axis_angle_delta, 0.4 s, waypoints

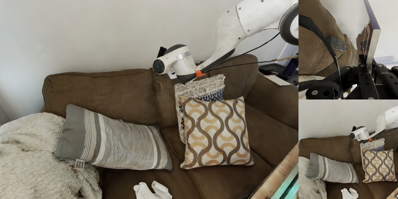R 796 20 661, 47 -87 -16, -9 -23 97, 10. Camera 144 674 947, 69 -45 -57, -51 -86 5

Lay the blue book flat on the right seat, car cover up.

position: -8.6 -13.6 0.5; rotation: -0.11 0.91 -0.41 5.7; gripper: 0.0
